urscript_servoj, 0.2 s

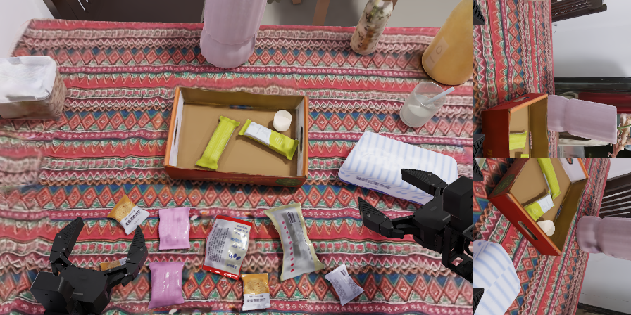R joints 32 -47 -28 -136 -49 45 17, 435 -279 139, 70 46 -55, 53 -84 -3, 108. L joints 48 13 9 -144 13 16 -4, 370 232 124, 95 -14 -28, -15 -99 0, 108. Camera 151 5 877, 42 -1 -91, 0 -100 1
servoj([0.5501, -0.8155, -0.4854, -2.3820, -0.8532, 0.7873, 0.3002]) # right
rq_move(0) # right
servoj([0.8420, 0.2317, 0.1626, -2.5086, 0.2330, 0.2789, -0.0614]) # left
rq_move(0) # left

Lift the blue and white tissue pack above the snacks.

servoj([0.4997, -0.9574, -0.4582, -2.1607, -0.7819, 0.6408, 0.5551]) # right
